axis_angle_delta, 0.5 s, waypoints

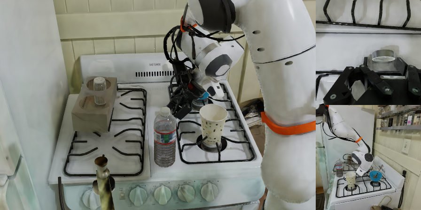R 542 124 38, 10 62 -77, 99 -17 -1, 64. Camera -389 393 759, 80 -20 -57, -24 -97 0

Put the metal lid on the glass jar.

position: 0.0 1.3 1.5; rotation: -0.99 0.16 0.01 39.1; gripper: 6.4
